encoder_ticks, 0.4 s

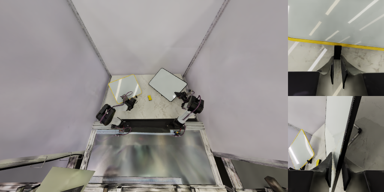R joints -33 105 25 75 -54 46, 366 -354 106, 92 38 -3, 21 -59 -78, 17. L joints -35 81 28 -10 -52 -60, 270 256 27, 66 49 -56, 61 -79 4, 13. Camera -165 16 949, 50 2 -86, 1 -100 -2
1675,3238,2329,2896,1428,2577,17,1655,2969,2367,1930,1459,1365,13

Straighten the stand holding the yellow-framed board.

1676,3232,2319,2873,1456,2536,12,1654,2964,2364,1950,1458,1371,0
